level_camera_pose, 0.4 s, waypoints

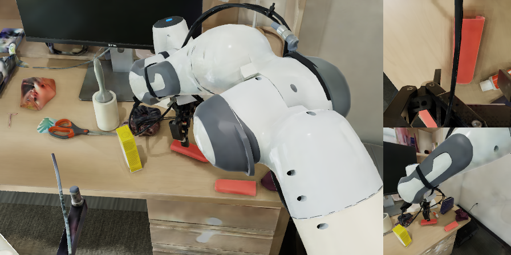R 1 864 828, 15 99 -8, 45 1 89, 72. Camera 936, 0 71 70, 100 0 0
R500716457515599492545501589072

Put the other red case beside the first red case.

R500719458516598491546500589072
